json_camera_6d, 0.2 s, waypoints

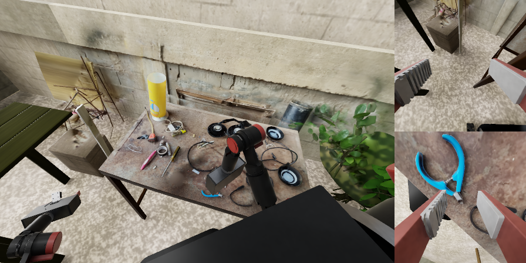R 97 229 652, -2 67 75, 81 -43 40, 35. L -573 290 711, -30 -7 95, 93 -26 28, 70. Base. Head -20 48. Camera 684, 2 -68 -74
{"right": {"position": [0.097, 0.229, 0.652], "rotation": [-0.590, -0.609, 0.530, 0.807, -0.431, 0.404], "gripper": 0.035}, "left": {"position": [-0.573, 0.290, 0.711], "rotation": [-0.224, -0.965, -0.140, 0.926, -0.255, 0.278], "gripper": 0.070}, "base": [0.000, 0.000, 0.000], "head": [-0.349, 0.837]}

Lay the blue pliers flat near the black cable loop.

{"right": {"position": [0.097, 0.231, 0.653], "rotation": [-0.591, -0.600, 0.539, 0.807, -0.431, 0.404], "gripper": 0.036}, "left": {"position": [-0.573, 0.290, 0.711], "rotation": [-0.224, -0.964, -0.140, 0.926, -0.256, 0.278], "gripper": 0.070}, "base": [0.000, 0.000, 0.000], "head": [-0.348, 0.836]}
